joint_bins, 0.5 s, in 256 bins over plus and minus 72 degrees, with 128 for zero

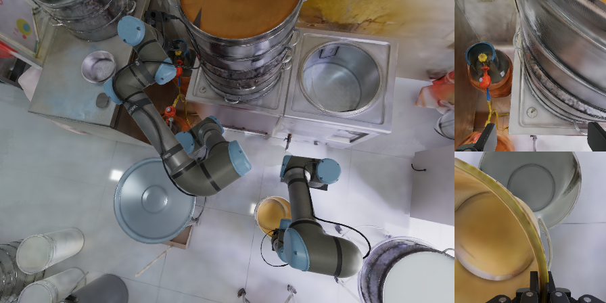R joints 93 -133 -134 -5 85 273, -414 -220 -84, 1 6 -100, -100 0 -1, 8. L joints -45 -54 -110 -86 72 40, 369 413 521, 48 0 -88, 3 -100 1, 87. Camera -133 1 1296, 14 12 -98, 20 -97 -9

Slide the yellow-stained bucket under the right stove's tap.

113 95 114 185 121 100 1 128 128 128 128 128 128 254
